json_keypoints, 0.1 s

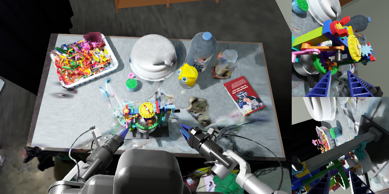R 377 -199 198, 71 55 -44, -49 -7 -87, 32. L 329 77 277, 83 -45 -31, 6 -49 87, 29. Camera 39 -12 1326, 40 0 -91, 5 -100 2
{"right": {"points": [291.8, -264.9, 250.5, 389.5, -197.1, 220.0, 364.1, -200.6, 175.0]}, "left": {"points": [229.0, 131.1, 314.0, 330.6, 64.5, 297.8, 327.7, 88.5, 255.2]}}

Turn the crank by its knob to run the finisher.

{"done": true}
